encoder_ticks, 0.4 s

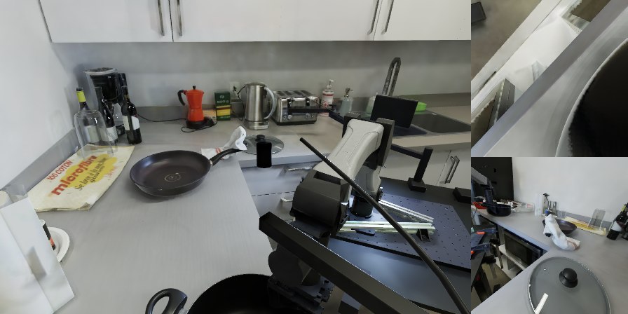R joints 71 131 116 -69 -1 -93, 189 434 56, 2 10 -100, 27 96 10, 40. Camera 147 779 543, 33 -83 -45, -93 -36 0
2861,3536,3367,1258,2037,992,40

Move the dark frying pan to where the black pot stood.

2858,3368,3233,1357,2034,984,40
